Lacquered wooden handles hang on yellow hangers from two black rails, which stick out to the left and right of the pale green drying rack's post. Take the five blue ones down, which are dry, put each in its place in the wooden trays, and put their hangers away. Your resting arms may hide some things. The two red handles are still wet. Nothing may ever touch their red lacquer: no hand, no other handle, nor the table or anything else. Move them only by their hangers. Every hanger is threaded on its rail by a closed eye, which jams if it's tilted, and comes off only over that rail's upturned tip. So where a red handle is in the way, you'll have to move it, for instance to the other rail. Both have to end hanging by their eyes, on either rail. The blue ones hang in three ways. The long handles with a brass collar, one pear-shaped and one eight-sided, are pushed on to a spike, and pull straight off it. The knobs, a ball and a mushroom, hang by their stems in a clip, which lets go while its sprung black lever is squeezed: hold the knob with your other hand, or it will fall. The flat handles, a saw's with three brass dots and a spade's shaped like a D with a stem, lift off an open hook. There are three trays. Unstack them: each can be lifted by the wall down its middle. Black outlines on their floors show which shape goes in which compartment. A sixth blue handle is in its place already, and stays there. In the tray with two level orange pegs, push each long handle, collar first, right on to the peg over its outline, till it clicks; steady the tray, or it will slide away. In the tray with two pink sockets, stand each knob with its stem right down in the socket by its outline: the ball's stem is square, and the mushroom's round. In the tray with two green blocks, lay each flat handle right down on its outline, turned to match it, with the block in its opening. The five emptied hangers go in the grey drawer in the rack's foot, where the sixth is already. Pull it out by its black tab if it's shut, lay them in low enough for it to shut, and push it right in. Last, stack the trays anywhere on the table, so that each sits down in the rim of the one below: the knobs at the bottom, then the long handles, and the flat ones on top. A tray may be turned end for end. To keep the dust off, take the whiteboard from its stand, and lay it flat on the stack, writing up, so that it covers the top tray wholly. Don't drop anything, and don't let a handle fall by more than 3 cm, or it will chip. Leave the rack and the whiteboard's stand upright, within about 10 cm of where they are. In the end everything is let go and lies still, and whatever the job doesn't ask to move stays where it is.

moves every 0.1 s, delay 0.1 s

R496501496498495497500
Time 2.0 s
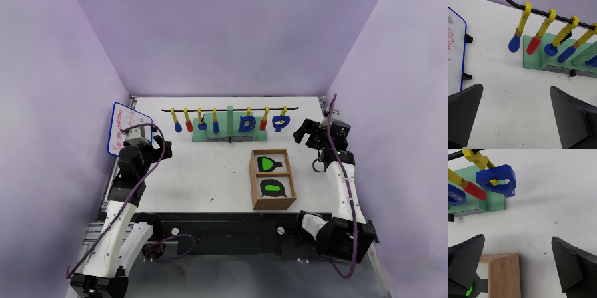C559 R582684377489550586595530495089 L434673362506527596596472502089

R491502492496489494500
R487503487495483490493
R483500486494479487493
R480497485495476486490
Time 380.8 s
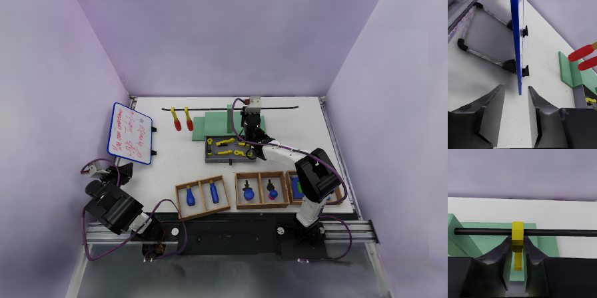C559 R525685412499510599600500501012 L389711357494514599575436513030

R500505499498500499489
R504504499505500499505
R507503499510500500500
R519503499511500500500
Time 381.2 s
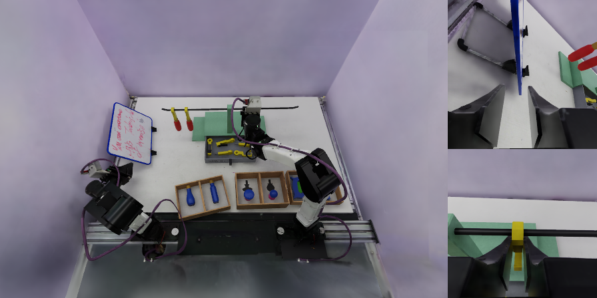C559 R525685413499509600600499501012 L389711357494514599575436513030

R530502499510500500500
R542503498506501499500
R550503498503502498500
R555503498500503497500
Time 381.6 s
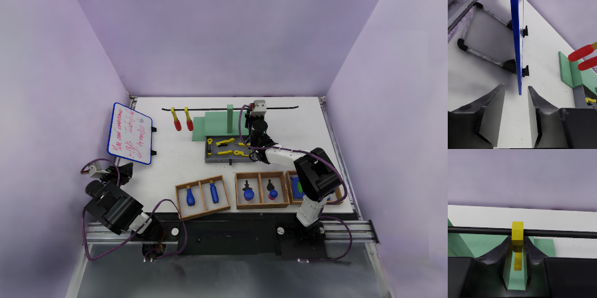C559 R530685413495499600600501505012 L389711357494514599575436513030

R554504497499503498500
R550504496
R548505495
R546504495499500498500
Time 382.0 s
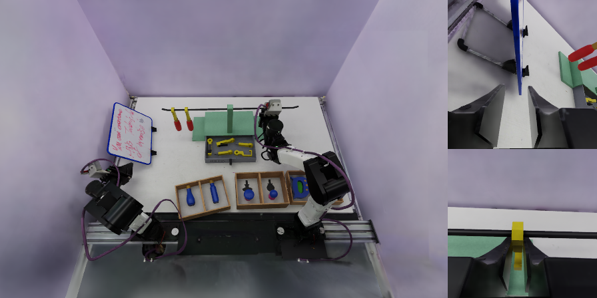C559 R546684414498499600600500502012 L389711357494514599575436513030

R545504495
R544504495
R544504495
R540504494500500497500
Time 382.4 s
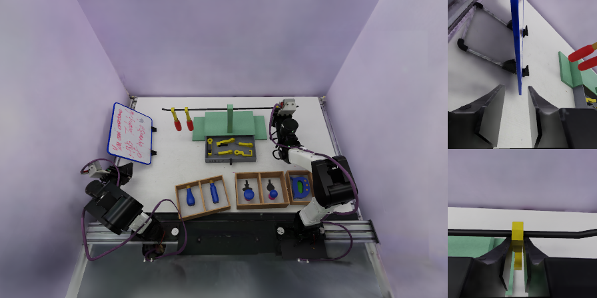C559 R559684414498499600600499502012 L389711357494514599575436513030

R536504494500500495500
R529504494500500492500
R525503494500500490500
R523502494500501489500
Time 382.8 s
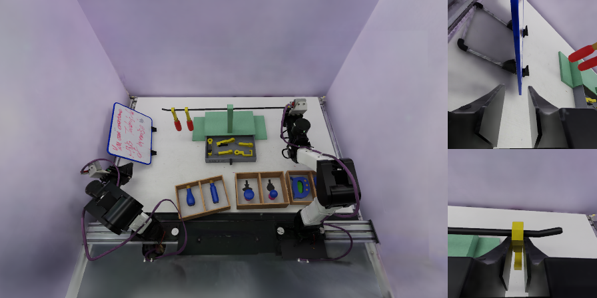C559 R569684415498499600600497502012 L389711357494514599575436513030

R522502493499501489500
R521501493499502490500
R521499493499502491500
R520497493500502493500
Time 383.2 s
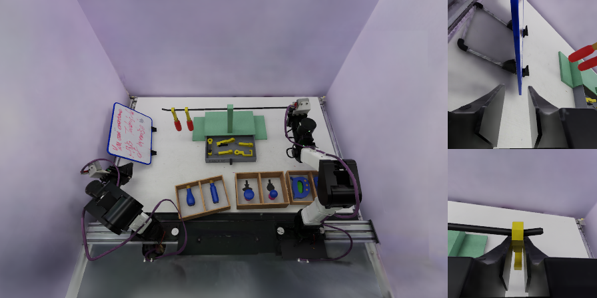C559 R575684415497500600599487503012 L389711357494514599575436513030

R522496494500502494500
R527494494500503494500
R530492494500504494500
R529493494500505495500
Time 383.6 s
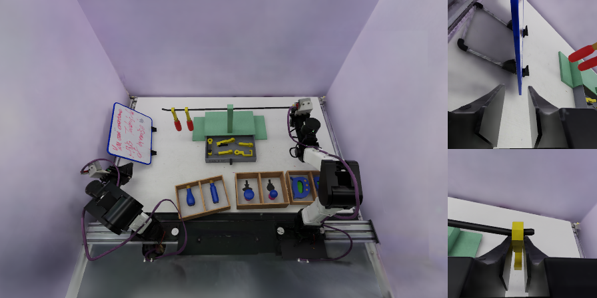C559 R577684415493499600598482506012 L389711357494514599575436513030

R525494494499505496490
R519495495499504498490
R518496495499504498490
R514491496
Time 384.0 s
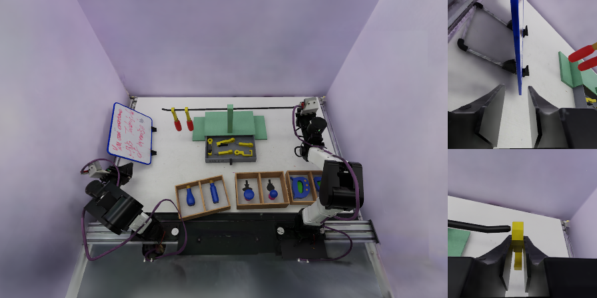C559 R585684414497502600598479504012 L389711357494514599575436513030

R510483497504501499490
R509478498506500499490
R506476499507500498490
R503474499508500498490
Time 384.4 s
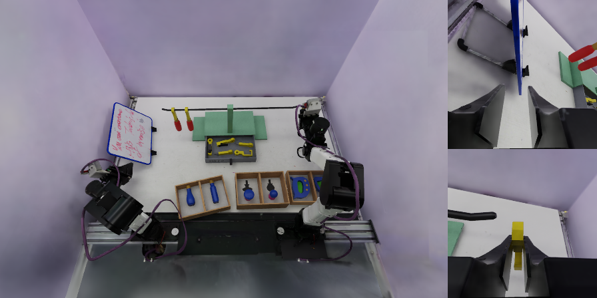C559 R589687413499507600598479503012 L389711357494514599575436513030

R500474499508500498490
R500474499508500499490
R500474499508500499490
R500474499508500499490
R500475499508500499490
R500478500507500499490
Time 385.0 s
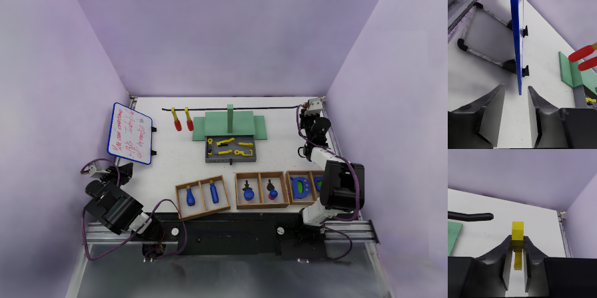C559 R589685413499505600598478502012 L389711357494514599575436513030

R500484501505500499490
R500492501503500499490
R500498501
hold
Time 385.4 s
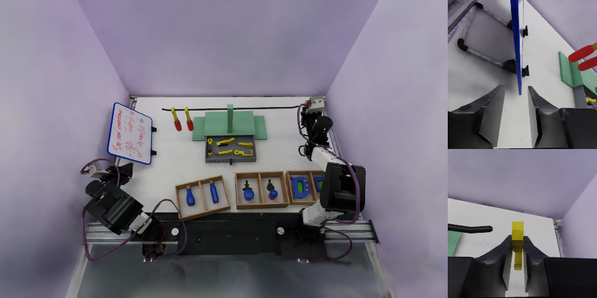C559 R589680413499500600597478501012 L389711357494514599575436513030

R500502500
R500503500
R500504500
R500504500
R500504500
R500503500
R500503500
R500504500
R499502485497500504490
R499500470495499507490
R499501468495499508490
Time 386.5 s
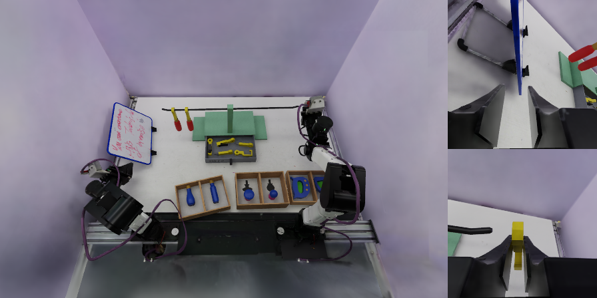C559 R589679412499499600597477501012 L389711357494514599575436513030

R488508468489495503490
R475522474483491498490
R463540480476487492490
R457546483474486488490
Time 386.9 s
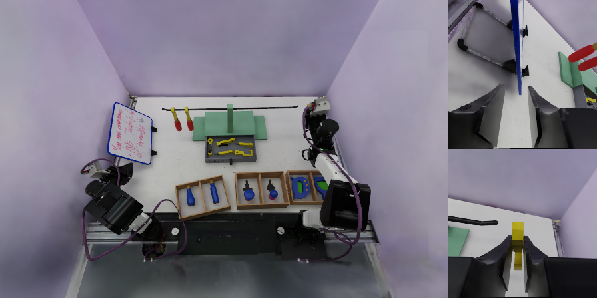C559 R587674404495501600597478505012 L389711357494514599575436513030

R455545486474484485490
R458540488475485483490
R461532488478485482490
R462531488478485481490
